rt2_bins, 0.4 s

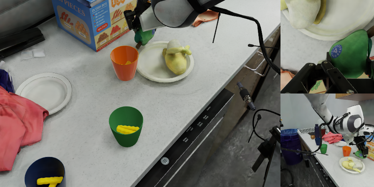R 669 -193 73, 24 -22 -94, 66 75 -1, 53. Camera 338 438 612, 31 -57 -76, -88 -48 0

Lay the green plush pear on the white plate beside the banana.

0 110 143 128 128 128 229 220
